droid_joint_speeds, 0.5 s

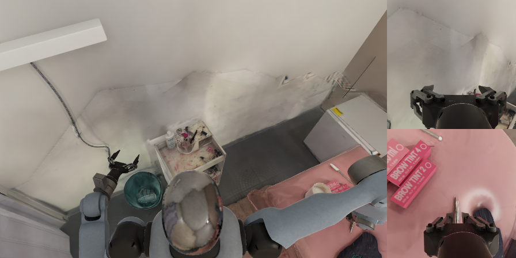R joints -81 -41 -40 100 139 -3 -7, 100 -749 260, 4 -36 -93, -57 -78 27, 22. L joints 96 -63 -71 -135 -41 35 24, 418 317 427, 92 -28 -27, -28 -96 3, 103. Camera -101 -11 1398, 55 1 -83, -2 -100 -2

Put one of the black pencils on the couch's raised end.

[0.07, -0.40, 0.14, 0.16, 0.14, -0.28, -0.02, 0.79, 0.00, 0.00, 0.00, 0.00, 0.00, 0.00, 0.00, 0.00]
